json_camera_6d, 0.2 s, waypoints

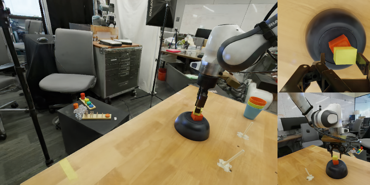R 272 71 626, -9 89 45, -39 38 -84, 56. Camera 440, 9 -89 -45
{"arm": {"position": [0.272, 0.071, 0.626], "rotation": [0.917, 0.251, -0.309, -0.387, 0.379, -0.841], "gripper": 0.056}}

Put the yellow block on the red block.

{"arm": {"position": [0.275, 0.054, 0.615], "rotation": [0.917, 0.251, -0.311, -0.388, 0.377, -0.841], "gripper": 0.056}}
